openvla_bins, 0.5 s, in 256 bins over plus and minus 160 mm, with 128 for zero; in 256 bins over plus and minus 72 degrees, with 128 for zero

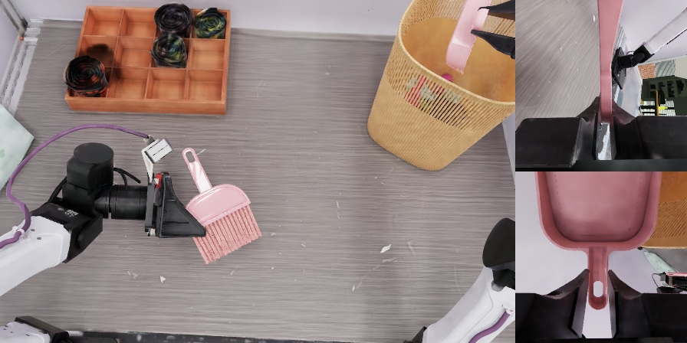R 321 -207 616, -37 -39 84, -26 92 31, 25. L -99 93 748, 96 6 26, 25 4 -97, 10. Camera 863, 2 -40 -92

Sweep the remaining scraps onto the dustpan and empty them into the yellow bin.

128 128 129 128 128 128 0 128 127 128 128 127 128 0
